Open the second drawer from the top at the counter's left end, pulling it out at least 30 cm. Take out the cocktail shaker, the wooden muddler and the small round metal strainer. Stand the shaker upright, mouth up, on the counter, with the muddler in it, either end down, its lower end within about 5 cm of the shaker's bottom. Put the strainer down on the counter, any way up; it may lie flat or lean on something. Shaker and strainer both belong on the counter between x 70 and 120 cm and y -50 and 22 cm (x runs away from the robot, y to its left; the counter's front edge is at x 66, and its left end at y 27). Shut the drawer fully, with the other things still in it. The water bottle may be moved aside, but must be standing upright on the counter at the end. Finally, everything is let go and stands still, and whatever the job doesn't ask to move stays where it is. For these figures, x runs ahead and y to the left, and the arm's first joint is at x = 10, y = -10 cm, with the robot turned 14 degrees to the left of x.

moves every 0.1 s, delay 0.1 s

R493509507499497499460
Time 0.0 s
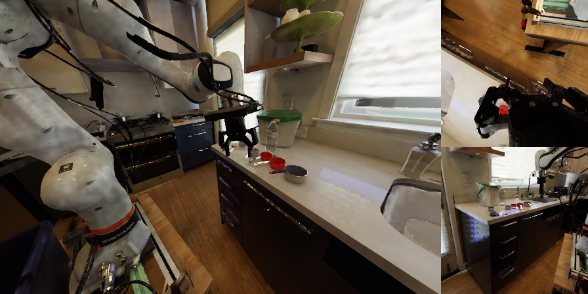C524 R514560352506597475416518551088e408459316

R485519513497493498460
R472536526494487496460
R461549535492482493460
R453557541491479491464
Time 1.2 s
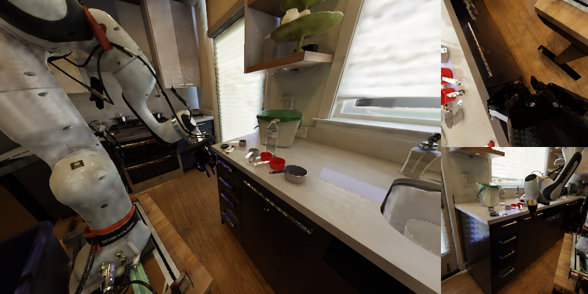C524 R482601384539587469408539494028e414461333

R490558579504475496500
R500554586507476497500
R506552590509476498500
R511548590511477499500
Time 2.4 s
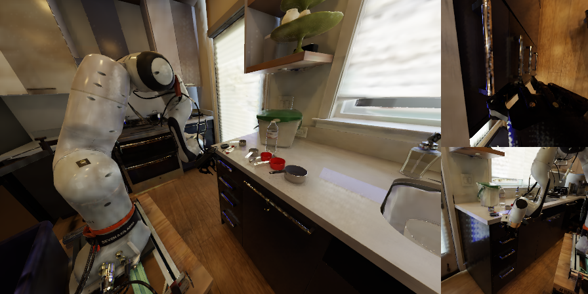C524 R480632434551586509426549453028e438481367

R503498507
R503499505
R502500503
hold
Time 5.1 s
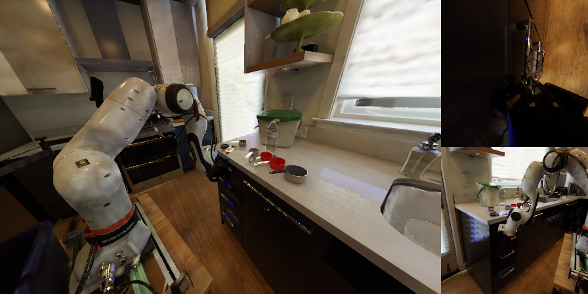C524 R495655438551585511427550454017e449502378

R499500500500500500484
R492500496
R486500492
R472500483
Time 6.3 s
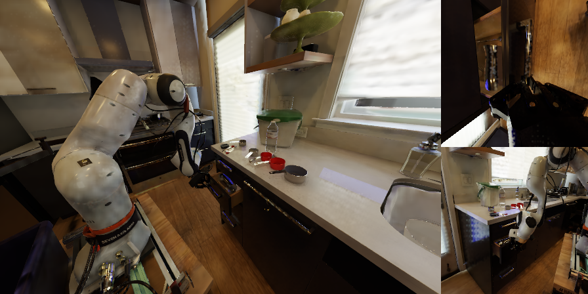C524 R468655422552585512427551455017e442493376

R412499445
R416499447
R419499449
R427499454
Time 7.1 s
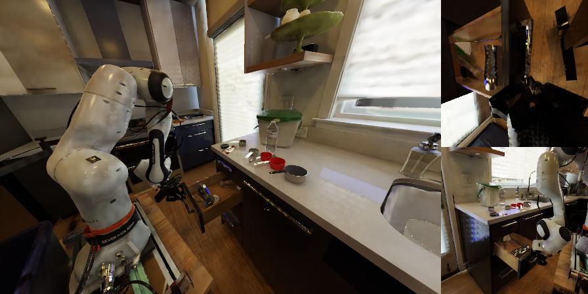C524 R429655398551585512427550455017e428488379

R471499482
R483499489499501499514
R492499495499501499511
R496499497500501499511
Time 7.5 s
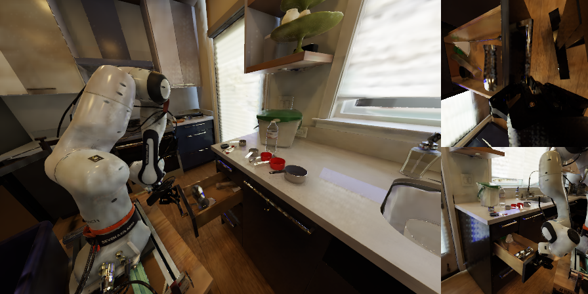C524 R422655394550586512426549454021e425488380

R499499497
R501499496
R502499496
R502499496
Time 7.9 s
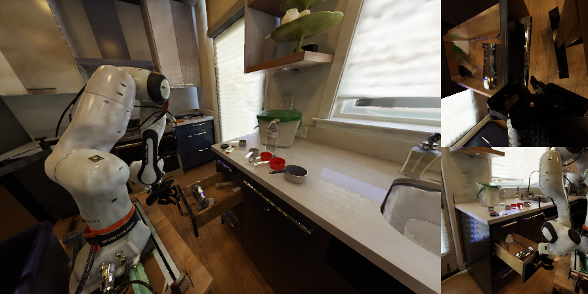C524 R421655394550586512426549454027e425488380

R502499495
R502499495
R502499496
R503499496
R504499497
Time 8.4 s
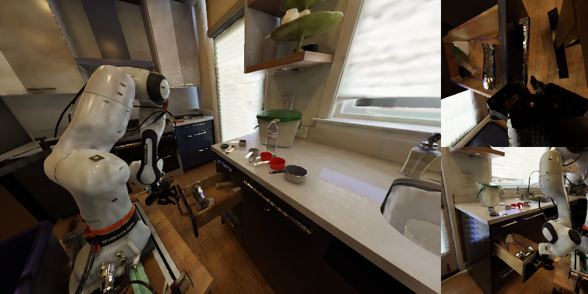C524 R420655394550586512426549455027e424488380

R504499498
R503499498
R502499499
hold
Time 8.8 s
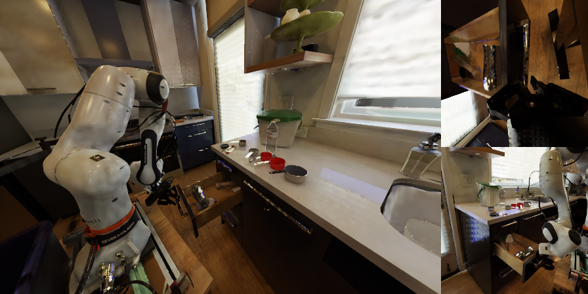C524 R421655393551585511426550455027e424488380

hold
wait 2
R498486499
R497473498
R508450500497499507523
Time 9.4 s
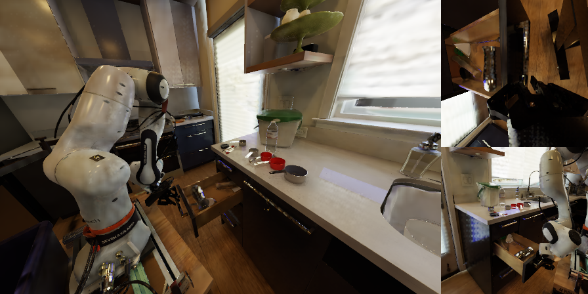C524 R422654392551585510426550456027e424486379

R520431502494499514523
R549433508490499523540
R577442512488500528540
R592470513488500529538
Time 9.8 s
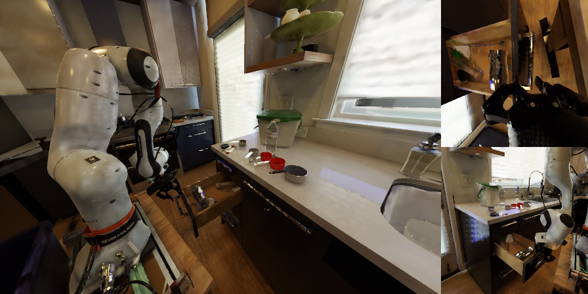C524 R426641393540592502419536454055e424475365

R595496515488499530528e558506471
R583512516490498528519e563519488
R576521520493498526509e567527496
R559522520496497521500e558527500
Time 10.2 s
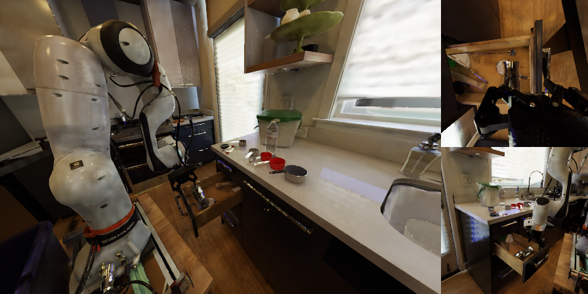C524 R446635394522597490412515454088e432471353

R540521518499497517500e548524502
R520518515501496511500
R504513513502496507500
R497508513502496504500
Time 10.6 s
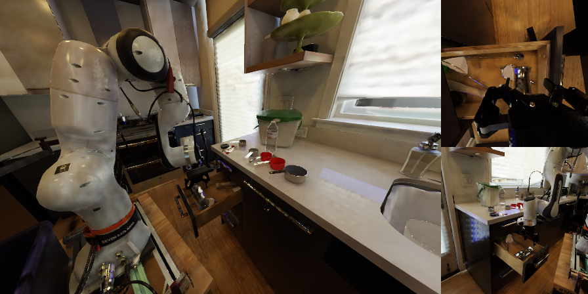C524 R459639395509599486411501455088e442475353

R498504513503497503500
R501502511503497502500
R503502509503498502500
R503502505
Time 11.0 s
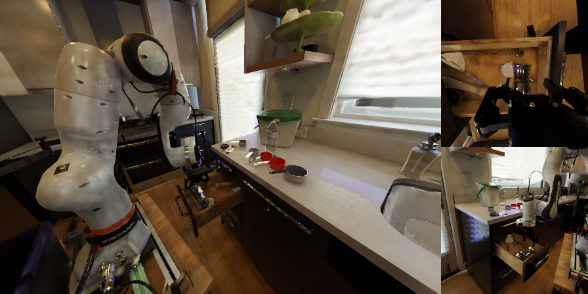C524 R458640398508599487412500452088e443476354

R502502502
hold
hold
hold
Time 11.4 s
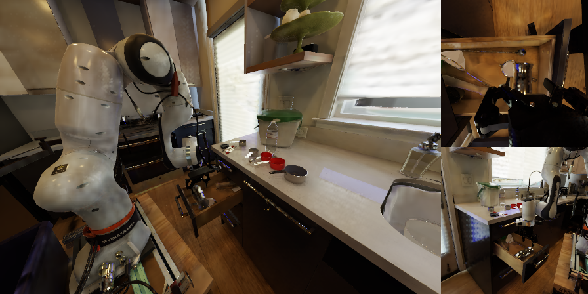C524 R459641398506599489412500452088e445477353

hold
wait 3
R501513498498501502500
R502528498497502504500
R502545496496502505500
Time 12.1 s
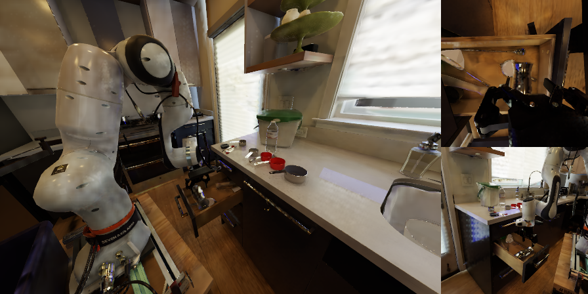C524 R458641399505599489412499452088e446478354

R504559493496502505500
R504561492497501504500
R503558494
R502547496
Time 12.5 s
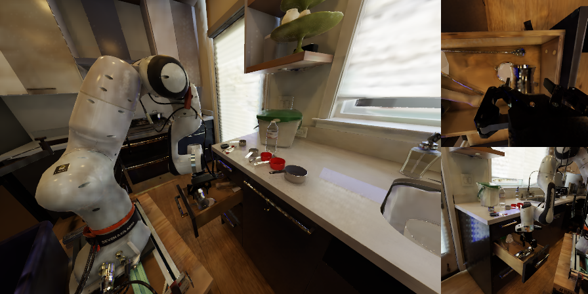C524 R458654396499599486412493454088e454487359

R502536498
R503522501
R504512501
R505505501
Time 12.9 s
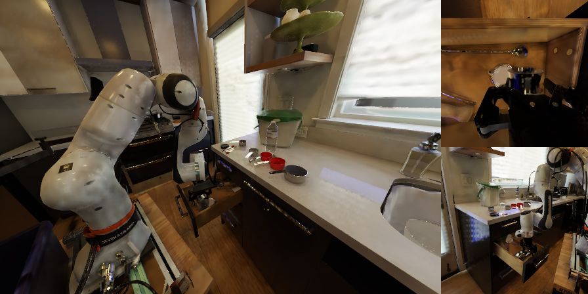C524 R458664396497599485412491454088e458496365

R505502500
R505502499500500497460
R504502498500500497460
R503502498500500498460
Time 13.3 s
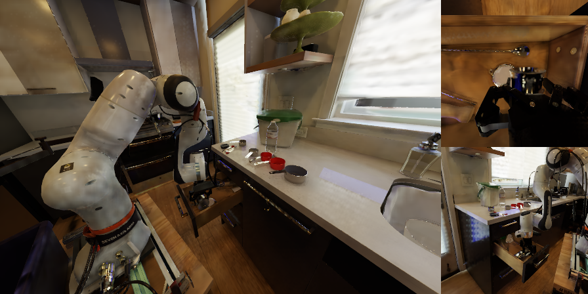C524 R458665396499599485412492454079e458497366

R501501499499500499460
R501501499499500500460
R501501498499500500460
R501501498499500500460
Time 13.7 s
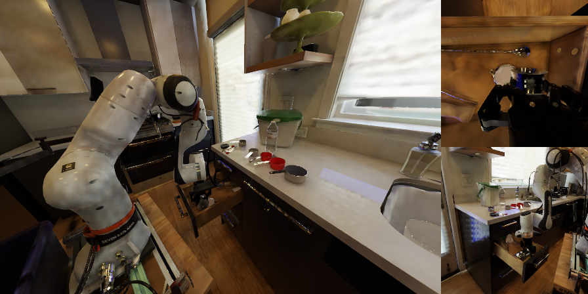C524 R459665396500599486412493454071e457497367

R501501498
R502490498
R503479497
R506455496
R508431495
R511407494499498498490
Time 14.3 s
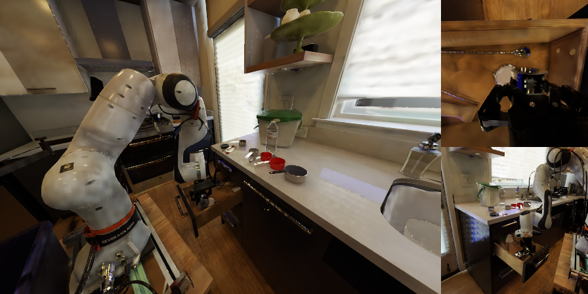C524 R460662397499599485411492455071e456494364

R513392488498496496490
R518389486493491487490
R521393486489486480490
R522404488485482473490
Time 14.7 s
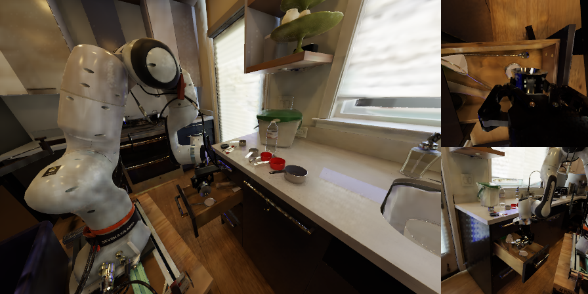C524 R466637399505598483412496453071e447477351

R521414493483481471490
R523422497483480469490
R526427500483481469490
R529429503484481468490
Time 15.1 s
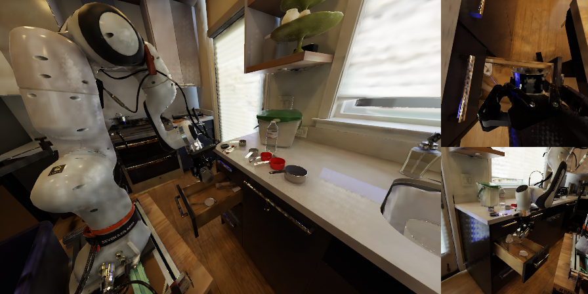C524 R473614399536589471424510436071e428466346

R531429506484482468490
R530429507484482468490
R529429508484482469490
R529429509484482469490
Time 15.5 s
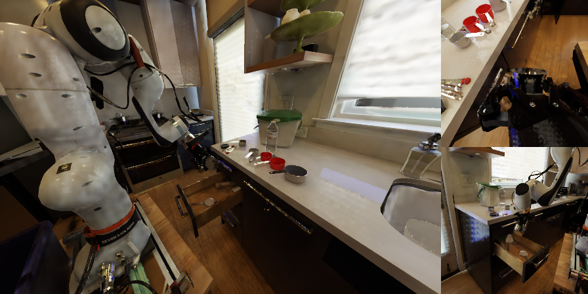C524 R483596401567567468443519420071e419464344

R528429509484482469490
R529429510484482469490
R529429511484482469490
R531429513483482469490
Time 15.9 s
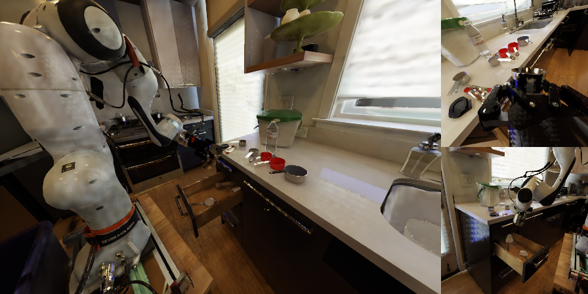C524 R493577406589537474465520408071e416463344

R533430514482483469490
R540433521481484471490
R547437528481485473490
R556453536484491480490
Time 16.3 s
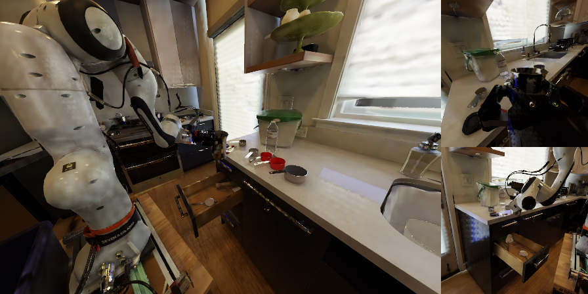C524 R504556414599504490489513401071e417464345

R563467543487496487490
R562483543490501493490
R559494540492502497490
R549505527494503499490
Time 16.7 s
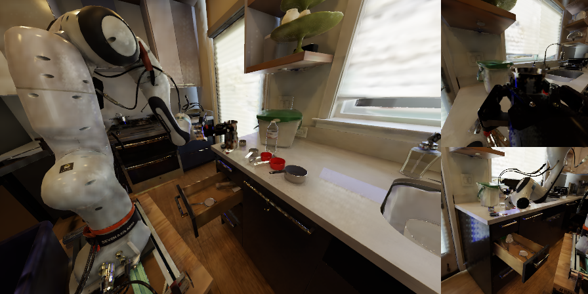C524 R520545425599489499499504400071e425466348

R540511515495503500490
R525509507496503500490
R514504502496502500490e507506508
R506498500497502499490
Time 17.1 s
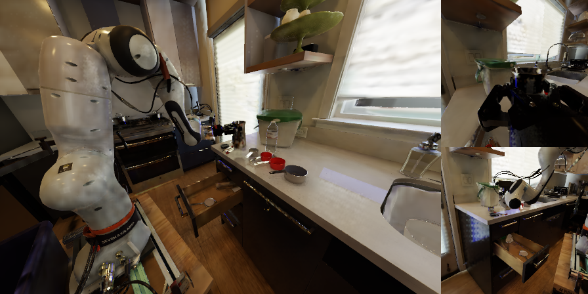C524 R531549431599489497498503400071e433471353

R502495500497501499490
R500494500497501499490
R500495499497501500490
R501495498497501500490
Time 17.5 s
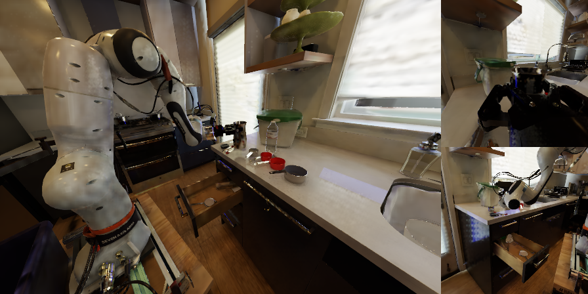C524 R532549431599488497497502400071e434472355

R501496498
R500497498
R499498498
R498498498
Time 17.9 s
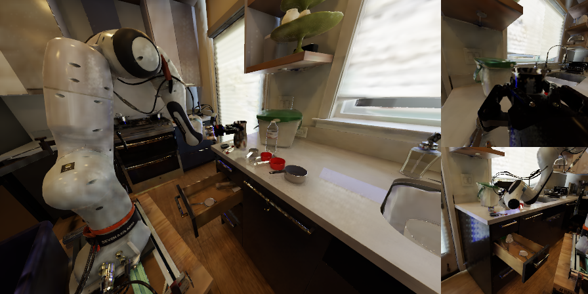C524 R532548431599488497497500400071e434472355

R498498498
R498498498
R499499498
R499501498
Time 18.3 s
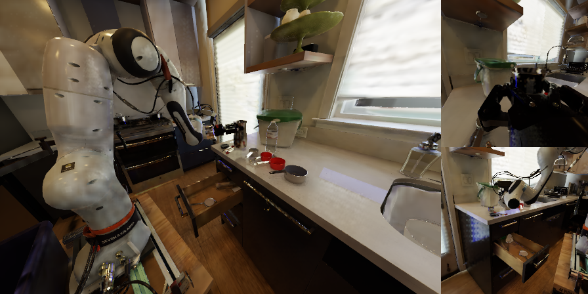C524 R532548431599488497497500400071e434472354

R499502498
R499502498
R499502498
R499501499
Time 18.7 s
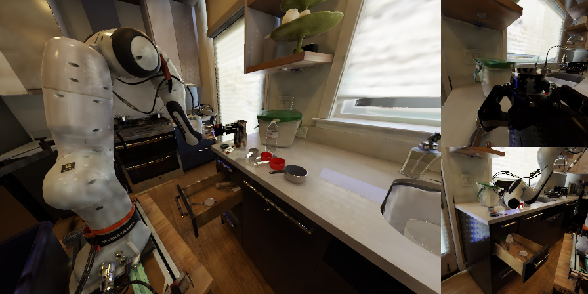C524 R532548431599488496496500400071e433472354

hold
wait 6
R500511500
R499521500500500501490
R500531501
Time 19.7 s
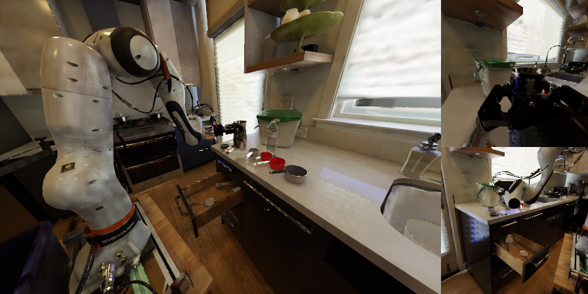C524 R532548430599488497497499400071e433472354

R500538502
R501536503
R502531504
R503519505502500498490
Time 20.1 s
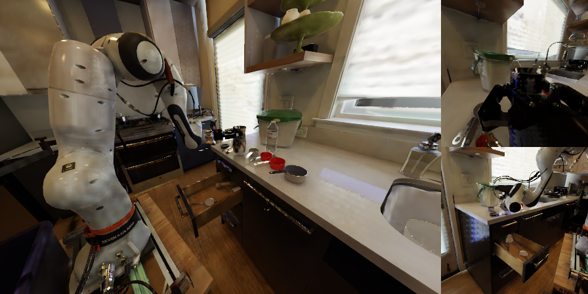C524 R531557429600491497497497400071e435473356

R503510507502500497490
R504504508503500497490
R504501508503500496490
R504501508503500497490
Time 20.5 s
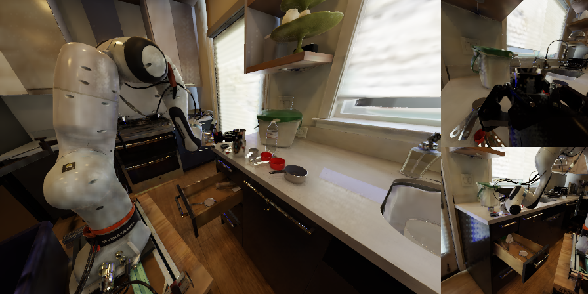C524 R531560429600492496496497400071e437475358

R504502507502500497490
R504503507502500497490
R503504506
R502503504501500499517
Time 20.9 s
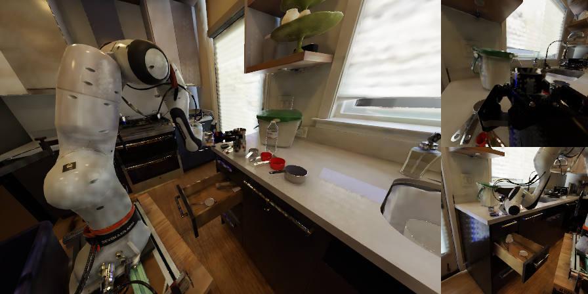C524 R531560430599490496496499400071e438476359

R501501502500500500517
R500500500500499501517
R499501499499499501510
R487502499
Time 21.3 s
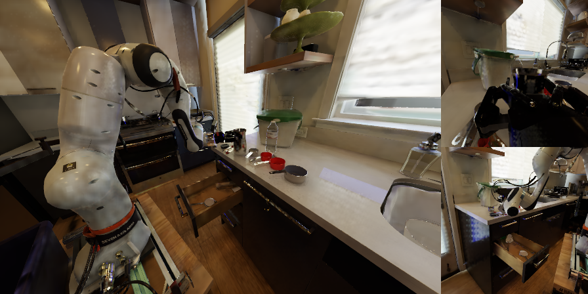C524 R532560431599488496496500400088e439477360

R475502499
R451502499
R431500497
R414503492500500502500
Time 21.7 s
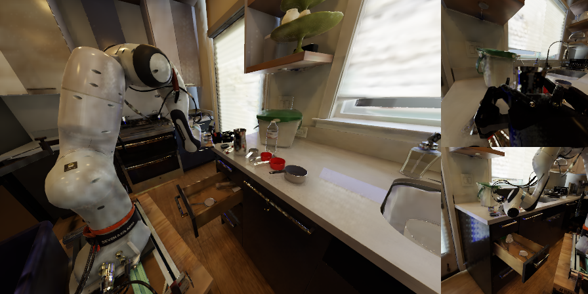C524 R526561433599489497497500400088e437477361

R405504487500500503500
R417522471501496508500
R431539458502493512500
R449556447503490516500
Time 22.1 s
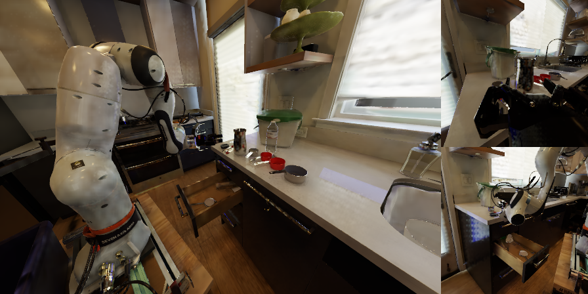C524 R500567434600494500500500400088e430475363

R459567442504488520500
R467576451505488525500
R471580463506487527500
R478583481508487530500
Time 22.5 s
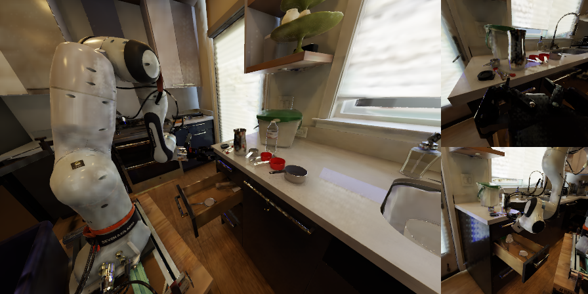C524 R487589422598513512512506401088e428473361

R484588493509488532500e524510502
R490593506509490534500e536521510
R494597514508492535500
R497597521508493535500
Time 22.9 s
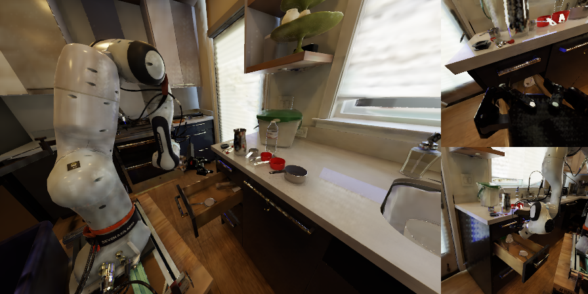C524 R482614422587540529522521405088e434476361

R499597526508494535500
R500584523506495530500
R499571520505496525500
R497547513503498517500
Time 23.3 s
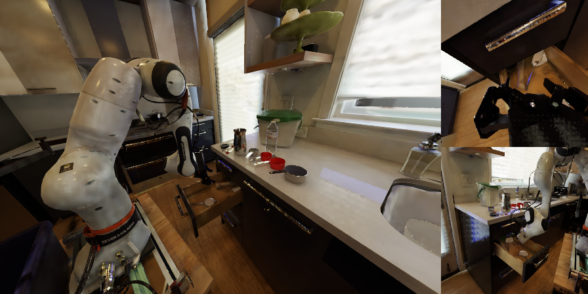C524 R482638428568561540521535409088e449487364

R495527508501499511500
R494512505500500507500
R494504503500500505500
R494500501500500504500
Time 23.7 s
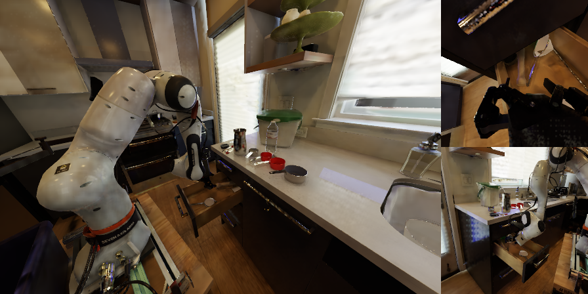C524 R482647431562567541519538410088e456494366

R494500500500500503500
R496499499
R497498499
R499498499
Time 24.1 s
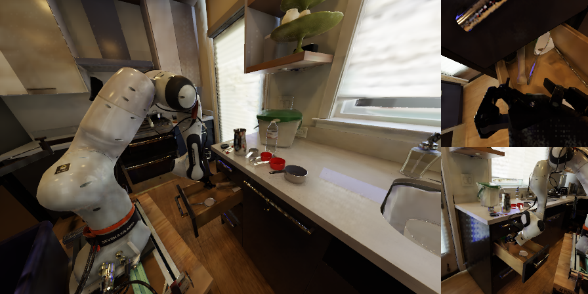C524 R481648431560568541518539410088e456494366

R500497500
R500497500
R501497500
R501497499
R501498499
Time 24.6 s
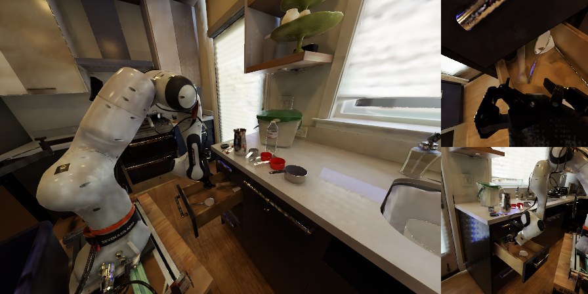C524 R481648431560569541518539410088e456494366

R500498499
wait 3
R499500498
R499500498
R507507503500500500460
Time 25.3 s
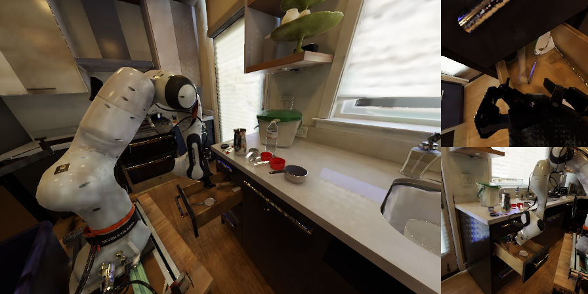C524 R481647431560569541518539410088e456494365

R515514509500501500460
R527526517500501500461
R536538524500501500472
R538548526499501500483
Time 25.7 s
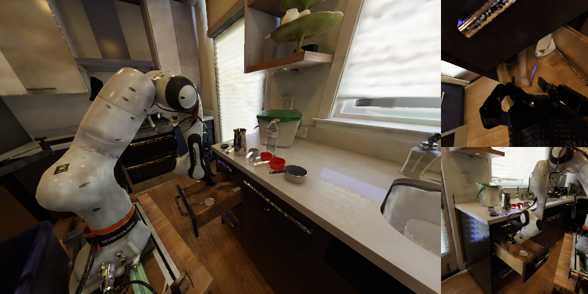C524 R484647433561568541517540410059e457496366

R536555525498500501493
R529554521
R524550519
R519541515
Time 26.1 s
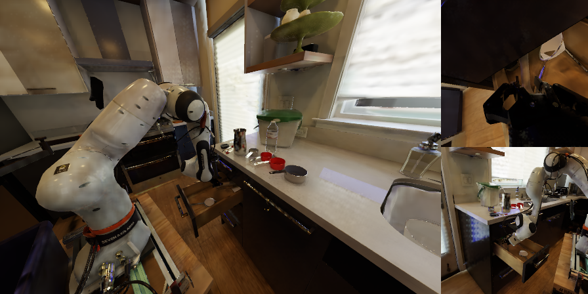C524 R494657439561568540515540410046e462505368

R515534513
R510526509e503526511
R507521506e501519510
R505517504
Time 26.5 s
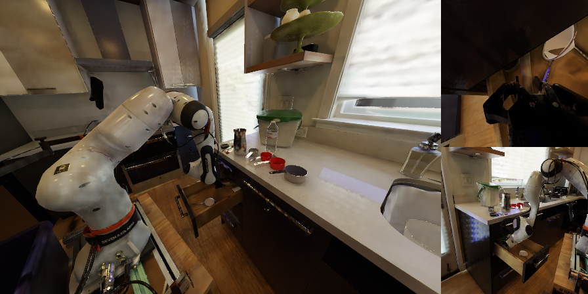C524 R497662441561569540514540410046e465512370

R505515505
R505514505
R505513505
R504512505499499499460
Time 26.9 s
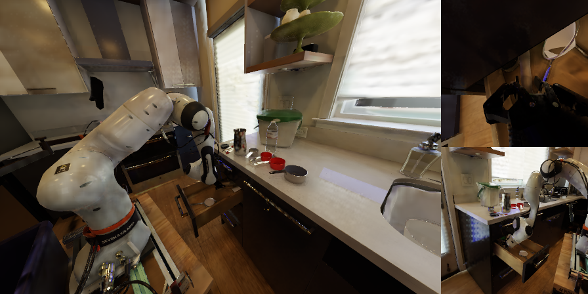C524 R497664441561569540515540409046e465513370

R503509504500499499460
R501505503500499500460
R500502501500500500468
R499499499500500500469
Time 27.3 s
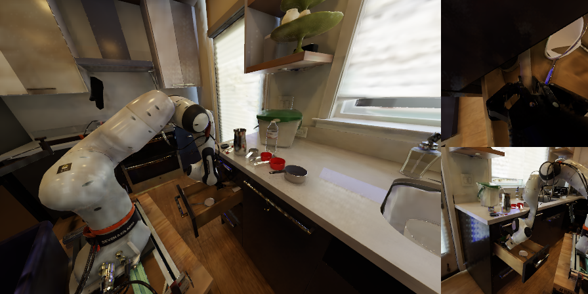C524 R499666443561568540516539409032e464516372

R499498499500500500469
R496488498500500501469
R493477498499500502490
R480462491498499505490
R468447484497498507490
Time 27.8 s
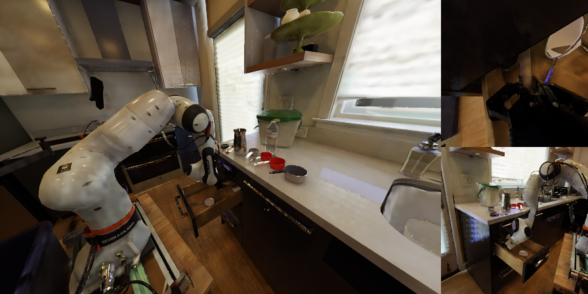C524 R498666443560569540516539409032e464514372

R451438470495497510490
R436433458493495511490
R426434448492494511490
R420438440491494511490
